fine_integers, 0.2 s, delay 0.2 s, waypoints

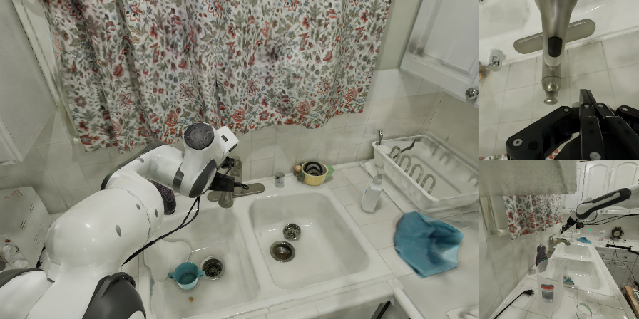R 717 -264 283, 63 -13 -77, 21 98 1, 0. Camera -51 -245 893, 79 -10 -60, -12 -99 0
71691,-26426,28288,2637,24307,-855,0

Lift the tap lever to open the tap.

73050,-27586,28699,2473,24032,-898,23
